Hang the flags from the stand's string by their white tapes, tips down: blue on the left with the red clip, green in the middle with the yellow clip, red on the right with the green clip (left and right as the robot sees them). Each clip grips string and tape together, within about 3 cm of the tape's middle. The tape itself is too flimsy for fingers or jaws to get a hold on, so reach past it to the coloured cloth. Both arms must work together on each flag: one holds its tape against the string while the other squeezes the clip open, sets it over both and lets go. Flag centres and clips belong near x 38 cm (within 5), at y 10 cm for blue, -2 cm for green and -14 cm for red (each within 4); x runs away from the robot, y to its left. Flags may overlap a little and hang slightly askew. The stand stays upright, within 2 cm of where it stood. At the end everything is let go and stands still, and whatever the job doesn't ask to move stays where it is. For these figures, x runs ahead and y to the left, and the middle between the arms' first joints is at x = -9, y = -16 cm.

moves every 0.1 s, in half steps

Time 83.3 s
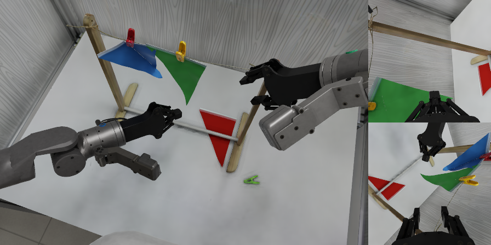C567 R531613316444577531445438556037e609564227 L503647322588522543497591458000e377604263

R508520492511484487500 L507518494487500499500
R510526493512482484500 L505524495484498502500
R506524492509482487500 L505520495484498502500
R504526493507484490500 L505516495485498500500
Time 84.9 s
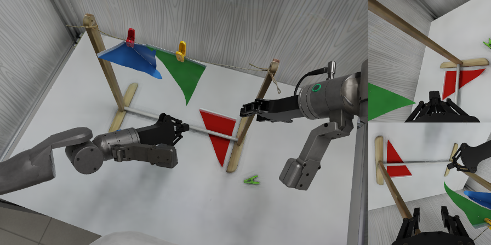C567 R537635313457586527411455501037e611571232 L508664320583541539503566425000e380617266

R503530495505482495500 L507518502488494501500e510534497
R501528496505482495500 L505518503488494501500
R501528498505484495500 L505520503488496501500
R503528497504484493500 L507520504487494499500
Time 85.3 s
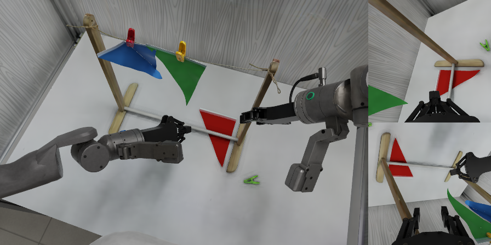C567 R538640313458587525409460488037e611575233 L509668320581545538505559419000e382623266

R501530496504482493500 L507520504487494499500
R501530498505482495500 L507520504490494501500
R501530498503482495500 L505520505490494501500
R501528498503484495500 L507518504490494501500
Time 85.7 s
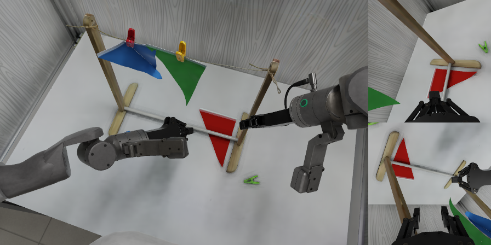C567 R539646313460589523410465475037e612578235 L510672321579548538509552415000e384627267

R501528496505484495500 L507518504490494501500
R503530495505482496500 L509518504490494501500
R500530494503482497500 L507520504488494501500
R503530495501484498500 L507520504490494501500
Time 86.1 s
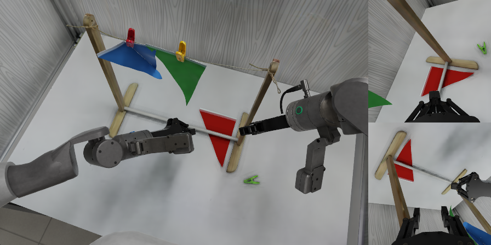C567 R540652313461589521412470463037e612583236 L512676322577551538513546412000e387632267

R503528495501484498500 L507518504492494500500
R503528495503486497500e499502504 L509518504490494501500
R503530495503484497500e497496503 L510518506490494501500
R505530495503484495500 L510518506492494500500
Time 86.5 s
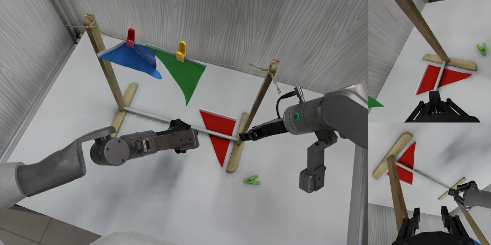C567 R541658313461590520416474452037e612585237 L513680322575554538516540410000e390636268

R505530495501484496500 L507518504492492500500
R504530493501484498500 L508518506492492500500
R503530495503484497500e495492505 L510520506492494500500
R503528495503486497500e493484506 L508520506492494500500
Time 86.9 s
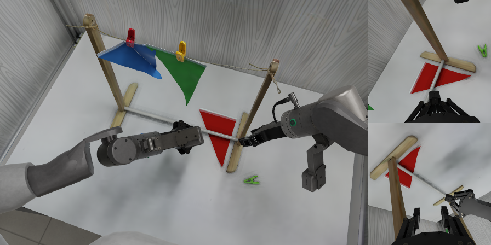C567 R541663312461590517421477443037e612586238 L515683323573557538520535408000e392639269

R509528495503484495500 L508518506492492500500
R507528496503484495500 L510518506494492500500
R507530496501486498500 L510516506494494500500
R504532493501484498500 L509520504492494500500
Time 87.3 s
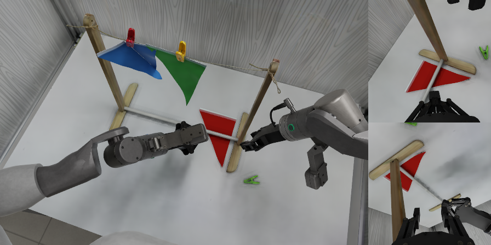C567 R543669312462591515429481433037e611585239 L517687324571559538525529408000e396644269

R509532493501484498500e494488508 L510518506494494500500e519526493
R506530492501484498500e492488508 L510518506494494500500e519526493
R511528495503486497500 L507520504492492500500
R509528493502486499500 L508518506494492500500
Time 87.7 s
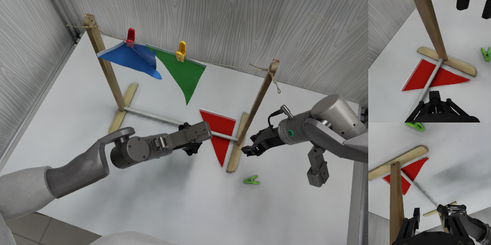C567 R544674311462591514435484425037e610584240 L519691324569561538529525408000e399648268

R510530491501486498500 L510518506494494500500
R510530493501486498500 L509520504494494500500
R508530492502484499500 L510518506494494500500
R508530492502486499500 L509518504494494500500
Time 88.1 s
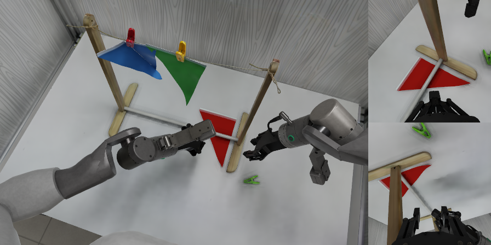C567 R546680310461592511445487418037e609585241 L521694325568562539534521408000e403651267

R507530490501486498500 L510518506494492502500
R508530492501484498500 L509520504494492502500
R510530491500486500500 L511518503494494500500
R510532491500486500500 L509520504494494500500
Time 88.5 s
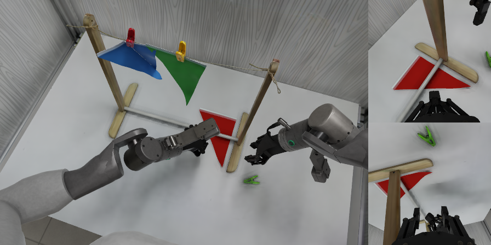C567 R548686309461592509454489412037e609587243 L523698326566564539538517409000e407654267

R510532491501486498500 L510520506494494500500
R509530489501486498500 L509518504494494500500
R509530489502486499500 L510518506496494499500
R512530490502484499500 L512518505496492499500
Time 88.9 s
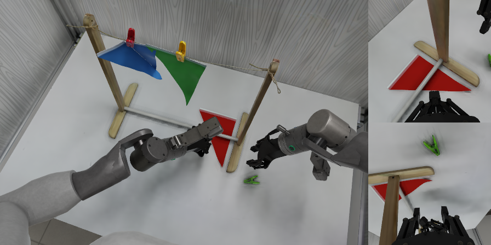C567 R549691308461592507462491408037e608588244 L525701326565565539541514410000e410657266

R511530489500484500500 L511518503496492501500
R511528489500486500500 L511518501494494502500
R511528489502488499500 L511518503496494499500
R511528489502488499500 L510518506496494499500
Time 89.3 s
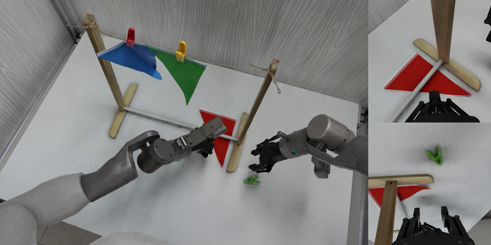C567 R552697307461592505474494404037e608590244 L527705326562567540546511412000e415660265

R513528486501486502500 L510518506496494499500
R515528486501486502500e503522497 L510518506496494501500
R515528487500488500500e503522497 L512518505496494501500
R511526489501488502500 L511518503496494499500
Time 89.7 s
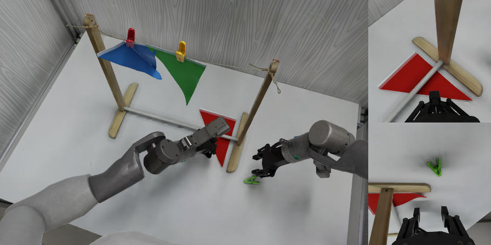C567 R554702305460592502484495402037e608593244 L530709327561568541549508413000e419662264

R511526489502486501500 L511518503496494499500
R513528486502486501500 L509518504496494499500
R513526486500488500500 L509516504496494499500
R513524488500490500500 L509516504496494501500
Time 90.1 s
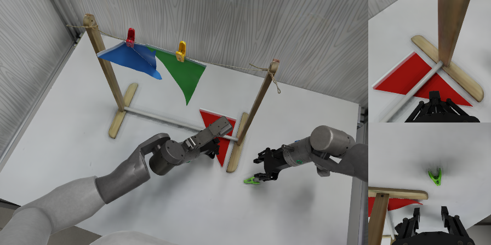C567 R556706303459591500493497400037e608596245 L532712327559569541553505415000e423664263

R511522489501490502500 L509514504496494501500
R511520489500490500500 L507512504
R509518489500492500500 L506510507498496499500
R508516492500492500500 L505510505
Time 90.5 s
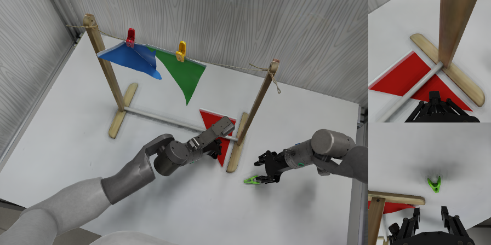C567 R558710302459591498500498400037e608597245 L533714328558570541555504417000e426665263

R508516492500492500500 L505508505498496501500
R508514492500494500500 L505508503
R506514492500494500500 L505506503498496501500
R506512492e494498508 L504506505
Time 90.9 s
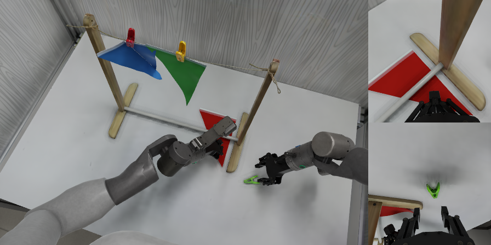C567 R559712301459591498504499400037e608598245 L534716328557571542557503418000e428665262

R504510493498496501500e494496508 L503506503
R507508496 L503506503499498498500
R507506496500496500500 L503504503
R506510492500494500500 L502506501498498501500
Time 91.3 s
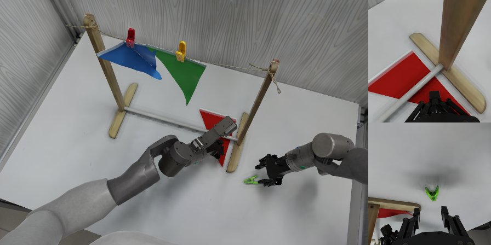C567 R560714300458591496506499400037e607598246 L535717328557571542557502418000e428666262

R505510495 L503506503
R505510495500496500500 L503504503
R504508493 L501504504500498500500
R506510492500496500500 L503506503498496501500
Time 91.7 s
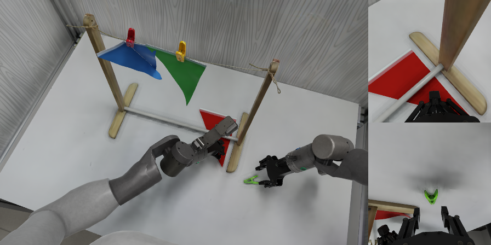C567 R561715300458591496510500400037e607599247 L536718328556571542559502419000e430666262

R507510494 L503506503
R507510494500496500500 L503506503
R505508495 L503506503
R503506497500496500500 L503502503499498498500
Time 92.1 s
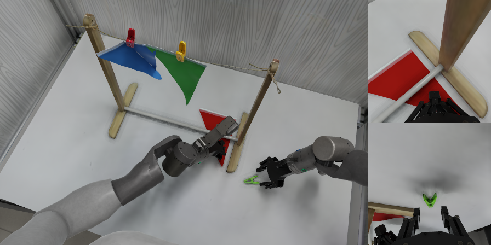C567 R561717299458591495512500401037e607600247 L537719328556572542559501420000e431667262

R503504497
R501502498
R501502496
R501502496
R501502496
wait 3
R498510499500498500500 L500512500
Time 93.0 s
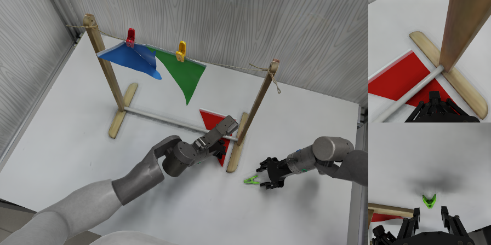C567 R562717299458591494513500401037e606601247 L537719329556571542560500420000e431667262

R498518501500494500500 L500524500
R499520502500494500500 L499528498
R499520502500496500500 L499524498
R498522501500496500500 L501520498
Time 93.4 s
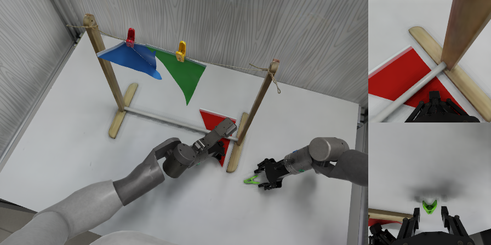C567 R561721299458591493517500402037e605603249 L536724329556571542560500420000e431667261

R498520501 L496512487
R501516502 L491506476
R501510502 L490506478
R501504504e492496508 L490506478
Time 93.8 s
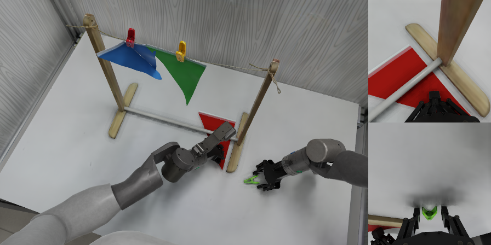C567 R561724298458590492518500402037e603605250 L536724326556571543560500420000e430667259

Re494494508 L486506473
R503500503 L485506469
R503500503500500500493 L485506467
R503500503500500500493 L485506467
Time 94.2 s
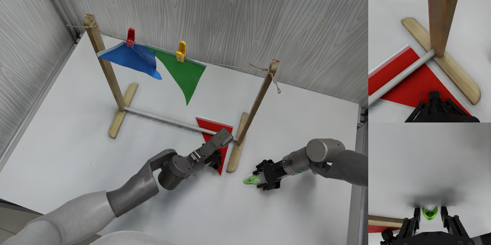C567 R561724299458591492518500402034e603604251 L533724321556571543560500420000e427668256

R501502502500500500495 L486506466
R498502501500500500490 L487506468
R500502500500500500491 L485506467
R500502500500500500494 L485506467
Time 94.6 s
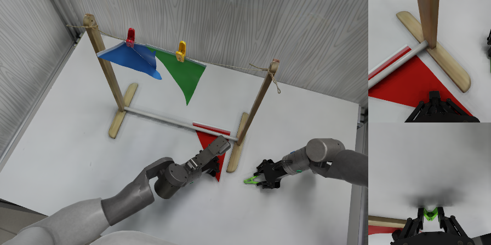C567 R561724299458591492518500402024e603605251 L531724315556571543560500420000e424668252

R500502500500500500486 L485506467e488502470
R500502500500500500486 L486506466e489502470
R500502500500500500490 L486506466
L487506468
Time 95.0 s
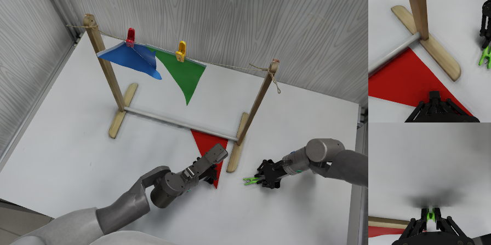C567 R561724299458591492518500402013e602605251 L529724310556571543560500420000e421668247

L485506469
L485506467
L485506467
R500500500500500500506 L485506467
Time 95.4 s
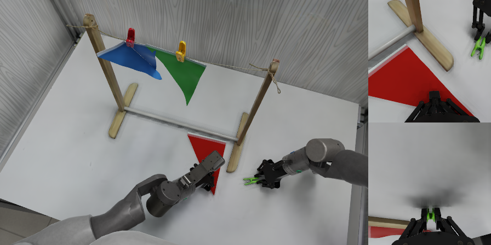C567 R561724299458591492518500402013e602605251 L527724305556571543560500420000e418667244

L486506466
L486506466
L486506466
L485506467
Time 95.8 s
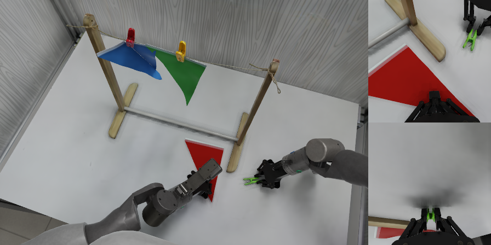C567 R561724299458591492518500402013e602605251 L525724300556571543560500420000e416666241

L485506467
L485506467
L486506466
L486506464e488494472
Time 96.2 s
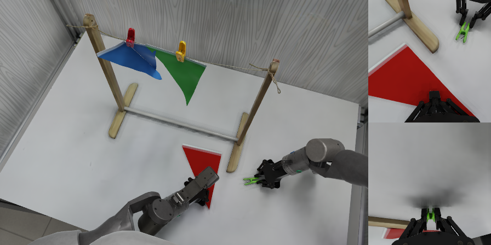C567 R561724299458591492518500402013e602605251 L522724294556571543560501420000e412665237

L486506464e488494472
L486506464
L485504467
L485506467
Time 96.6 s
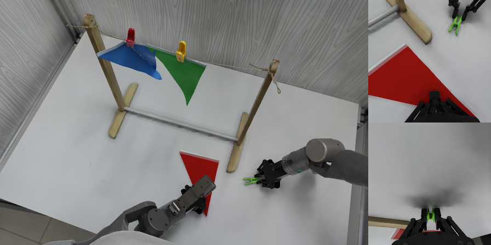C567 R561724299458591492518500402013e602605251 L520724288556571543560500420000e410663232

L486506466
L486506466
L486504464
L486504466
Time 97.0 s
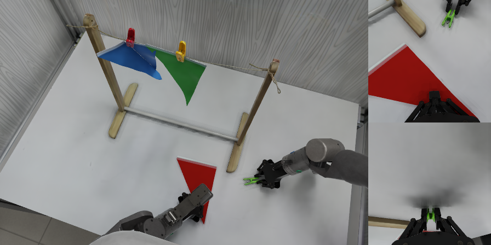C567 R561724299458591492518500402013e602605251 L517724283556571543560500420000e407662230

R500496500 L489496474
R500492500 L493486483
R500490500 L501482502500510500525
R502492501 L507482517500520500525
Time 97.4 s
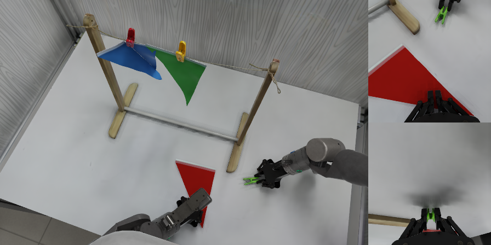C567 R561723299458591492518500402013e603604251 L517722280558572539556499417012e405660231

R502492499 L505484532502522499520
R502494499 L506484527504516499505
R502494499 L505488524504516499500
R502494499 L508486523501522498500
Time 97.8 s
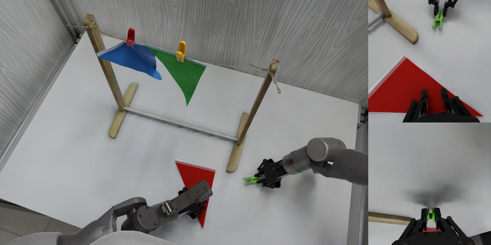C567 R561722299458591492518500402013e603603250 L518720285563571531545499411024e402659239

R502494501 L506486529501524498500
R502494501 L503488524502516499500e497494532
R502494499 L503490524502516499500e498494530
R502494499 L506488523500520500500
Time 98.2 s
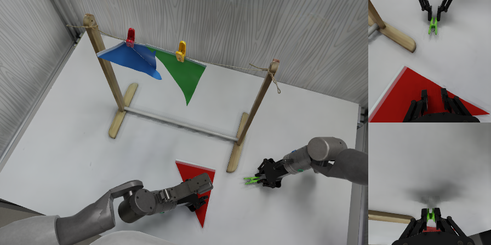C567 R561721299458591492518500402013e603603250 L520718288568570522532498405024e401657247

R502494499 L503486534504522499500
R502494501 L503490526504516499500
R502494499 L502492522502516501500
R500494500 L506488521500520500500
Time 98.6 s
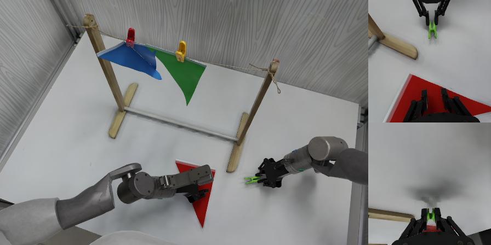C567 R561721299458591492518500402013e604602250 L521715293571569513519499402024e401655255

R500492500 L505486532502522499500
R502494501 L501492527502516499500
R502494501 L503492524502516499500
R502494501 L504490522502520499500
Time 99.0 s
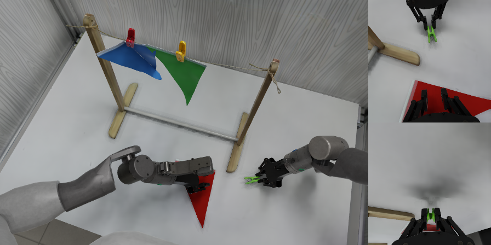C567 R561720299458591492518500402013e604601250 L522713297573568503506498400024e402652263

R502492501 L504488528504520499500
R500494500 L503490524502518499500
R500494500 L502494520502516499500
R500494500 L502494520502514499500
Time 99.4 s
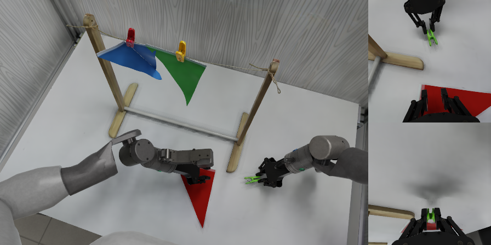C567 R561719299458591492518500402013e604601250 L523711301574567496495499400024e403651269

R502494501 L503494518502512501500
R502496501 L502492516502512501500
R502496501 L504492513500512500500
R500496500 L502496514500510500500
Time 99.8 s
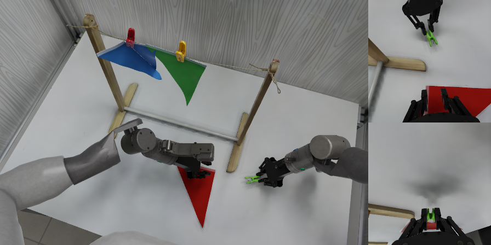C567 R561718299458591492518500402013e604600249 L523710304573567489486500401024e406649273

R500496500 L503496510502508499500
R500496500 L502496508502508499500
R502496501 L502496508500508500500
L501498510500506500500
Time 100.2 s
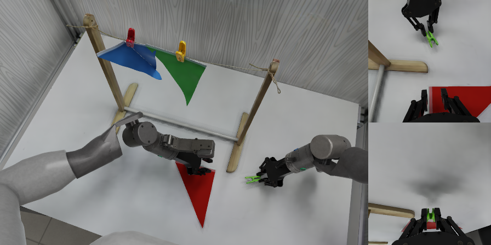C567 R561718299458591492518500402013e604600249 L524709306573567486481500402024e407649276

R500496500 L500498508500506500500
L500498506501508502500
L502496508502508501500
R500498500 L502496508502508499500
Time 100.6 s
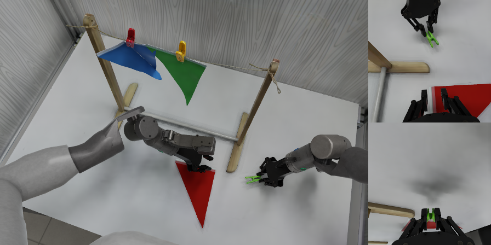C567 R561717299458591492518500402013e605600249 L524708307572567483477500403025e409648278

R500496500 L502498506500506500500
L500498508500506500500
L500496508500508500500
R500498500 L500498508500508500500
